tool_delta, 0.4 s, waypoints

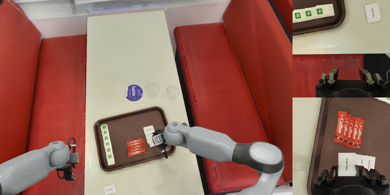R 32 1246 446, -25 94 21, -41 -30 86, 42. L -370 1213 274, 0 100 0, 10 0 -100, 53. Camera 1308, -1 87 50, 100 1 0

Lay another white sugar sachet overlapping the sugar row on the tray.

R501501522506492516458 L498500500500499500501
